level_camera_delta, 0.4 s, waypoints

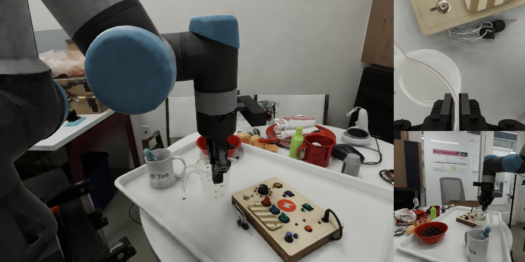R 24 270 390, -2 100 9, 12 9 -99, 4. Camera 406, -3 39 92, 100 8 0

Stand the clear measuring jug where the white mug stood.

R489499489500505499496
